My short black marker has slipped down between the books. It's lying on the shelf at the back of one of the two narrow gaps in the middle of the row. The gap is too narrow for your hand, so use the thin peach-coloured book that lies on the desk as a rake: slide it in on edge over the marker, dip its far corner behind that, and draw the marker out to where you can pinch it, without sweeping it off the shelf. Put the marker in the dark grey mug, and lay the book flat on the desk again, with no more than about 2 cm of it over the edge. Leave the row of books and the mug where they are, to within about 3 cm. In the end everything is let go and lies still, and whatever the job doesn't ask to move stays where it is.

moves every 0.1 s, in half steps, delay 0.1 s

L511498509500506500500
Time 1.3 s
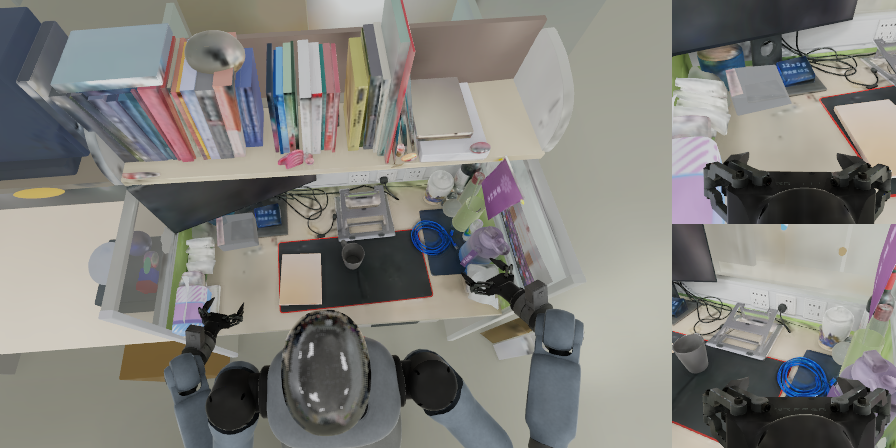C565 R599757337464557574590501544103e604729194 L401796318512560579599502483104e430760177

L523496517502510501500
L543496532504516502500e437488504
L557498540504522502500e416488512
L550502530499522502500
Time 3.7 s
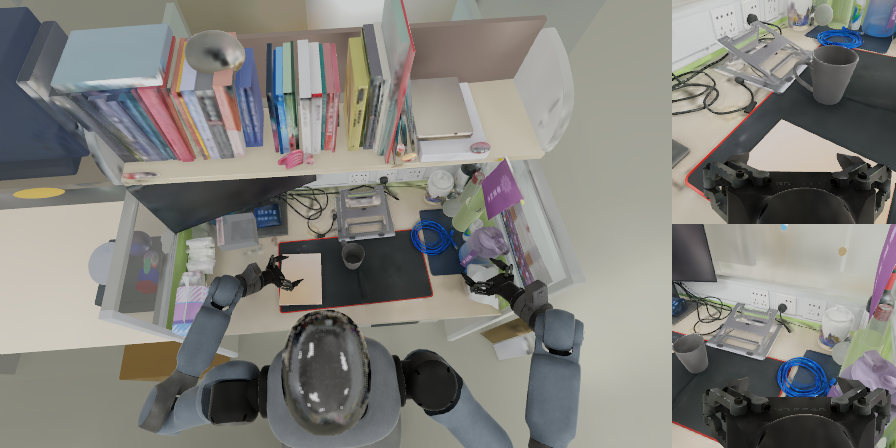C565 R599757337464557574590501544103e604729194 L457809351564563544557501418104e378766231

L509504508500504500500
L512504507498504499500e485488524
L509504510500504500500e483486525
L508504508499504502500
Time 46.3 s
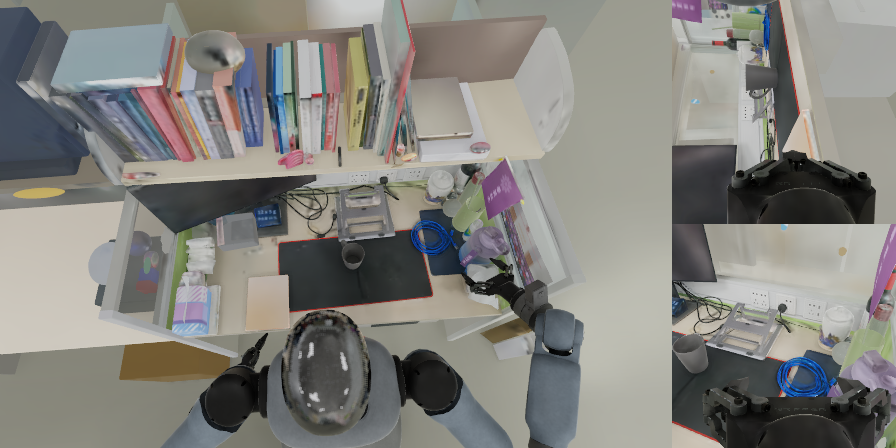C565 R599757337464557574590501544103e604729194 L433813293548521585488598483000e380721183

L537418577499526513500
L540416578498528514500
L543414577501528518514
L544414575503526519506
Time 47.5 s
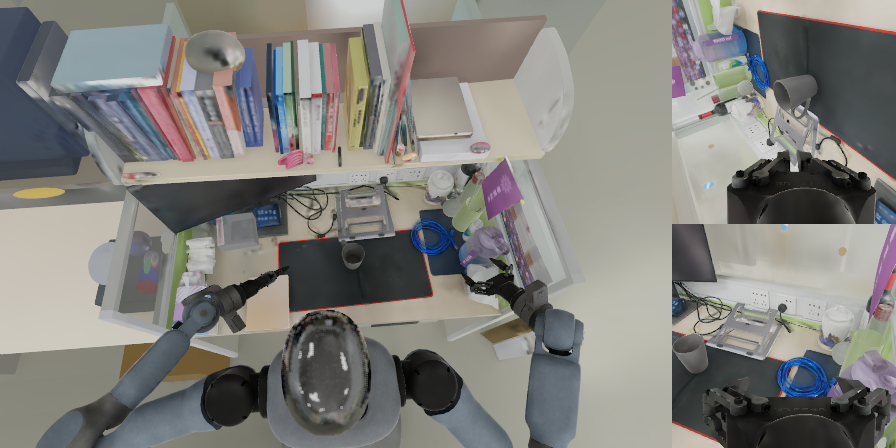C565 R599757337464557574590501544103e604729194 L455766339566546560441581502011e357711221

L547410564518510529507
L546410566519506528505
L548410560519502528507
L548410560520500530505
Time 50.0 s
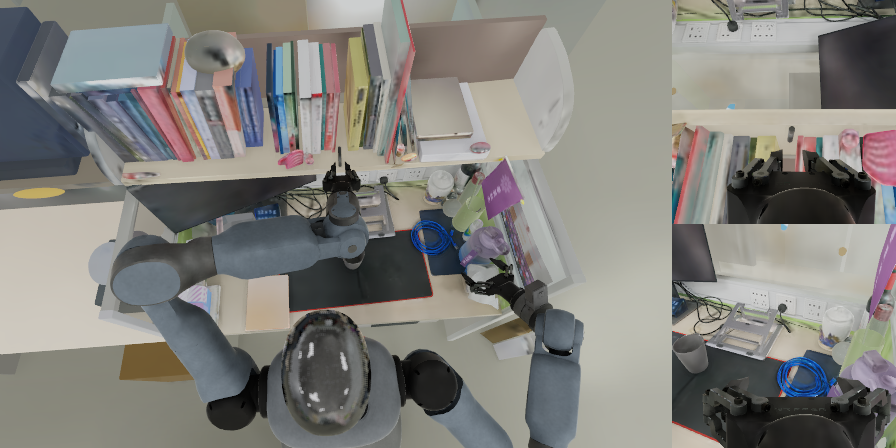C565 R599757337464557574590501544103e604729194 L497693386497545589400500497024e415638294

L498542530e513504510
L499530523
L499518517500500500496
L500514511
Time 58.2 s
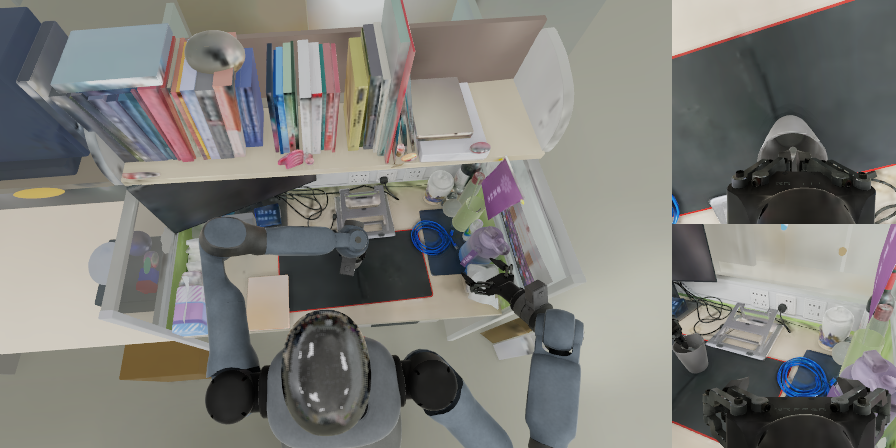C565 R599757337464557574590501544103e604729194 L508803358504598522402500519008e422696330

L502516496
L500514500
L499512502
L498514499
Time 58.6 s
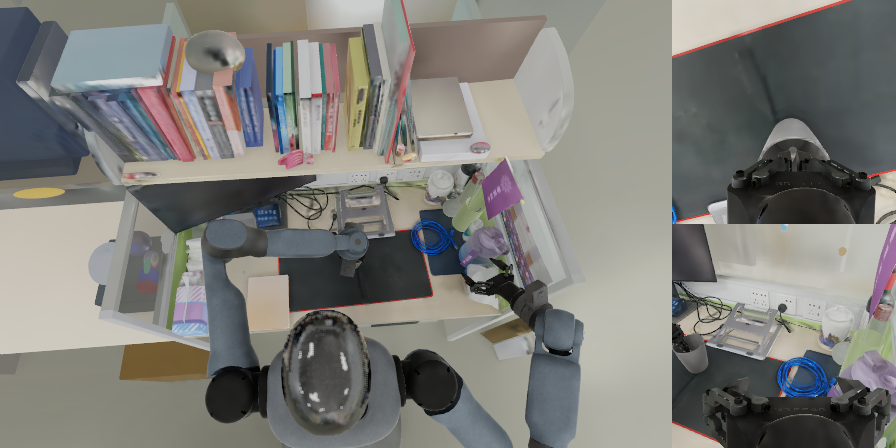C565 R599757337464557574590501544103e604729194 L508806358504598521402500519008e421701330

L500514500e496528500
L500510500e496526500
L501504498
hold
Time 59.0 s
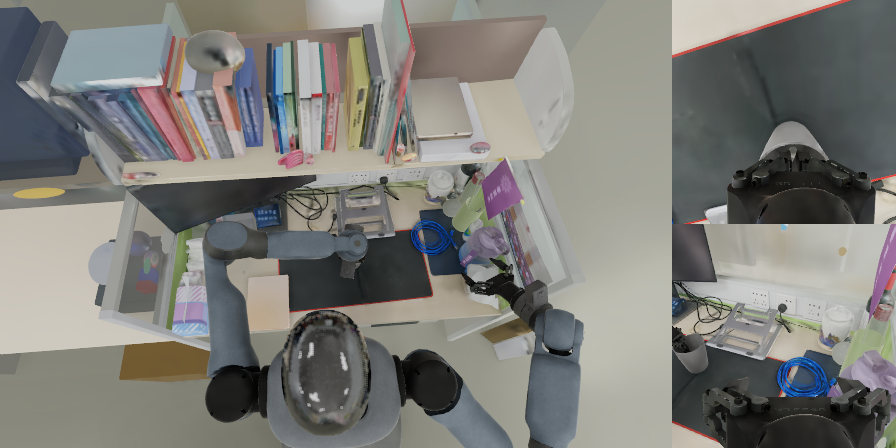C565 R599757337464557574590501544103e604729194 L508809358504598521402500519008e421704330

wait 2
L498500499500500500514
L498500499500500500512
L500500500500500500509
hold
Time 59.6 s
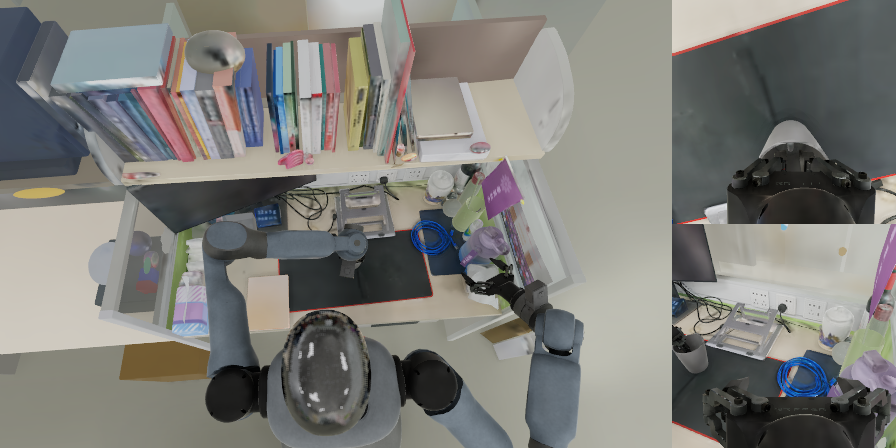C565 R599757337464557574590501544103e604729194 L508808358504598521402500519017e420704330

hold
hold
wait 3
L500488500
L500474500
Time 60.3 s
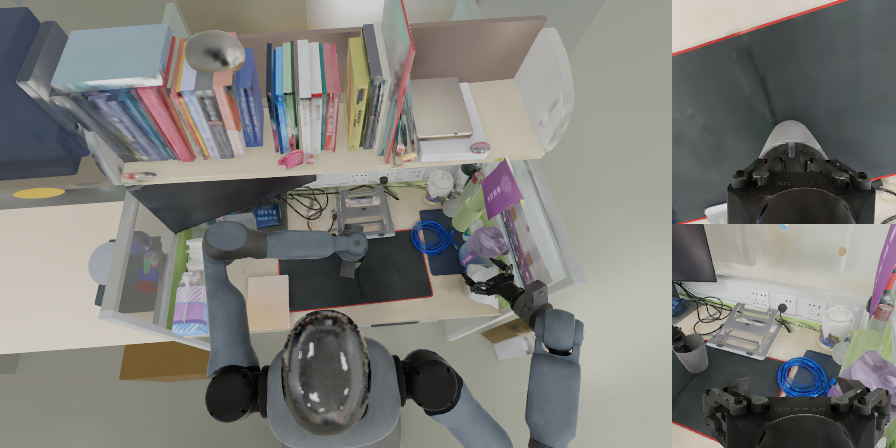C565 R599757337464557574590501544103e604729194 L508808358504598521402500519018e420704330

L500452500
L499438502
L502424501
L502418496
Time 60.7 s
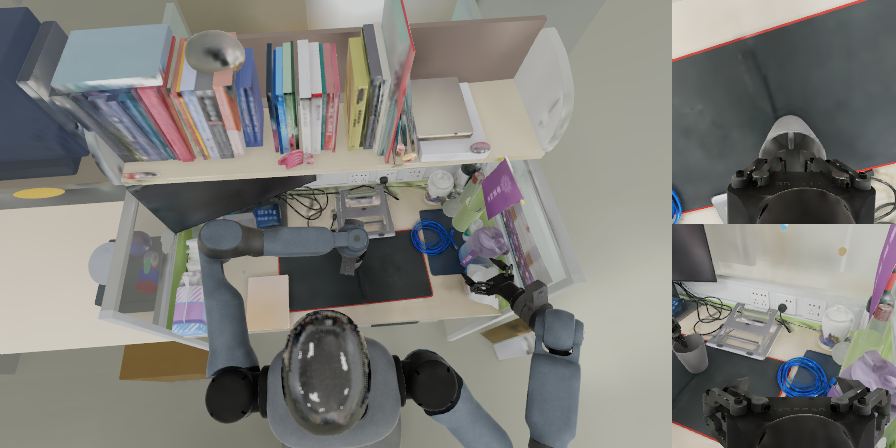C565 R599757337464557574590501544103e604729194 L508799357504598521402500519018e419699329

L502410494
L501406492e498418484
L501424494e503418484
L498444499
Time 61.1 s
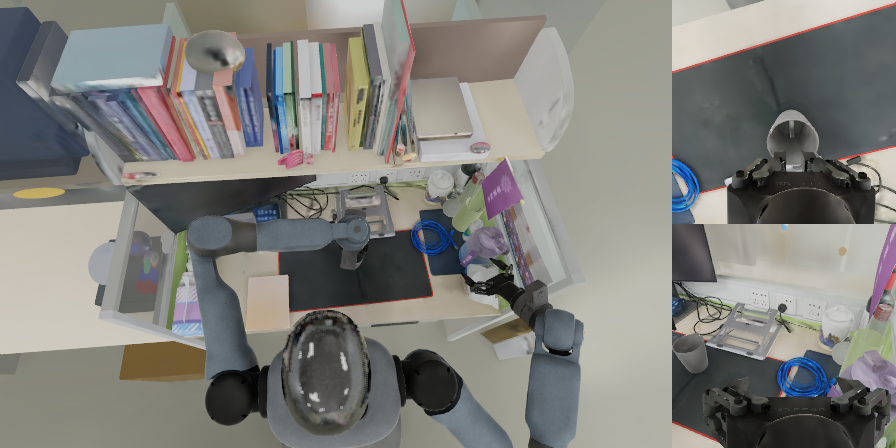C565 R599757337464557574590501544103e604729194 L508781356505598521402501518018e418688327

L499476497
L500490500
hold
hold
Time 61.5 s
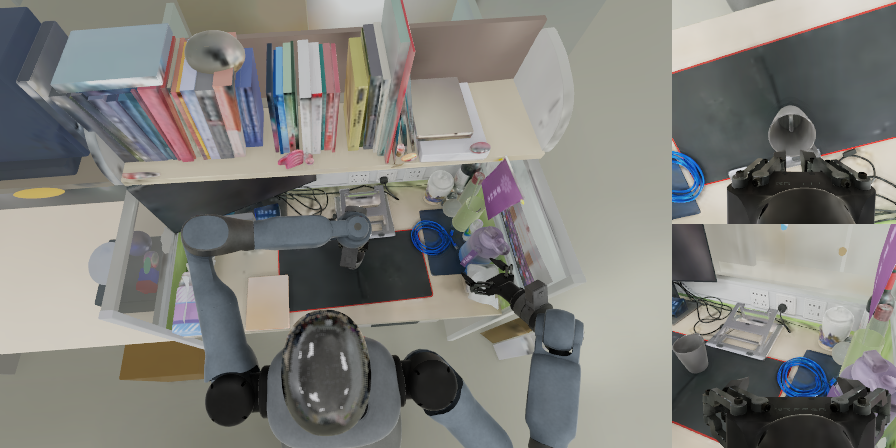C565 R599757337464557574590501544103e604729194 L508776355504598522402500519018e418682326

hold
hold
hold
hold
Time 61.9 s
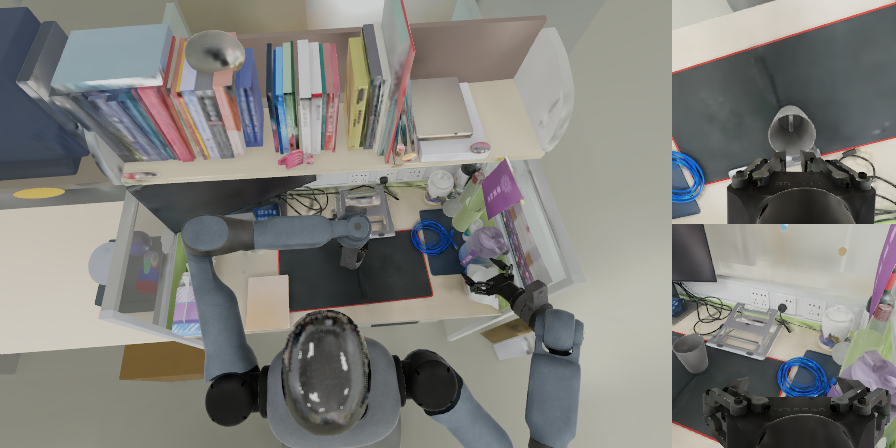C565 R599757337464557574590501544103e604729194 L508776355504598521402500519018e418682326

hold
hold
hold
hold
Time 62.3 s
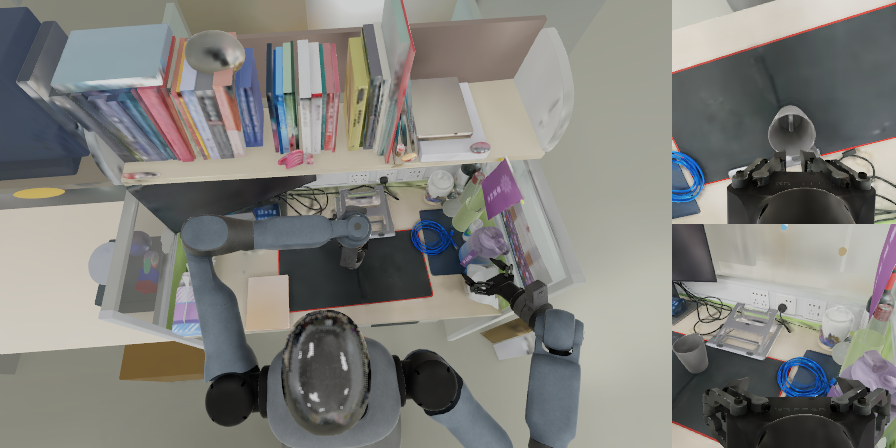C565 R599757337464557574590501544103e604729194 L508776355504598521402500519018e418682326

hold
hold
hold
hold
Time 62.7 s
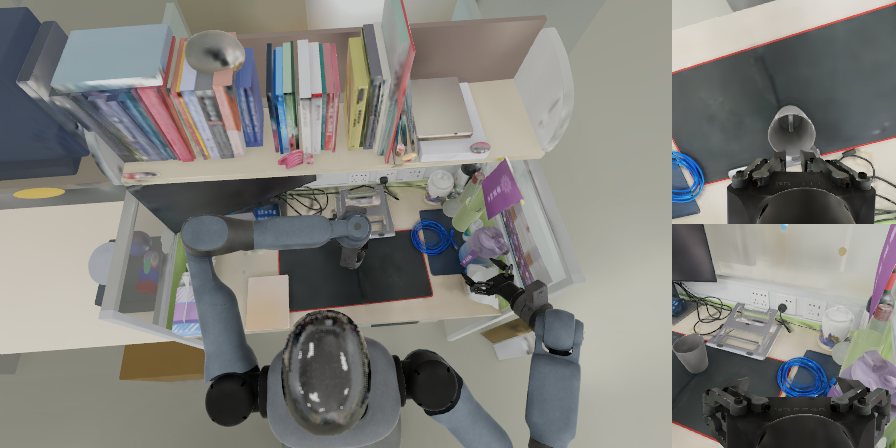C565 R599757337464557574590501544103e604729194 L508776355504598521402500519018e418682326

done
